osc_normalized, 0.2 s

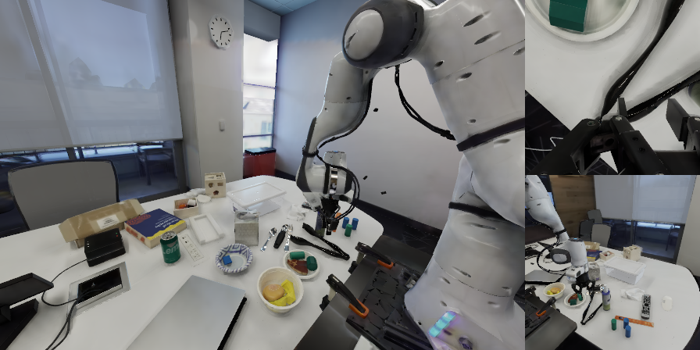R 370 -181 125, -3 -6 -100, 78 -63 2, 43. Camera 85 490 611, 68 -65 -34, -68 -73 4

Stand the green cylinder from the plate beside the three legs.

[0.060, 0.120, -0.025, -0.064, 0.055, 0.018, 0.05]
